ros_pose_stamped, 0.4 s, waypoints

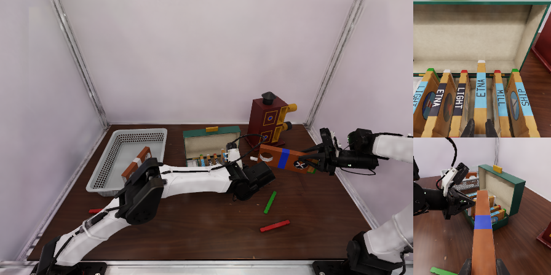R 297 -318 188, 32 92 -22, 94 -33 -1, 21. L 339 -75 97, 91 14 -39, 16 -99 0, 12. Camera -176 10 659, 77 0 -63, 0 -100 0
right_pose: {position: {x: 0.2967, y: -0.3179, z: 0.1879}, orientation: {x: -0.639, y: -0.449, z: -0.508, w: 0.363}}
right_gripper: {position: 0.0210}
left_pose: {position: {x: 0.3386, y: -0.0751, z: 0.0968}, orientation: {x: -0.831, y: -0.066, z: -0.552, w: 0.042}}
left_gripper: {position: 0.0119}

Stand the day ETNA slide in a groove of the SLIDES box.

right_gripper: {position: 0.0000}
left_pose: {position: {x: 0.3460, y: -0.0734, z: 0.0944}, orientation: {x: -0.830, y: -0.067, z: -0.552, w: 0.044}}
left_gripper: {position: 0.0000}
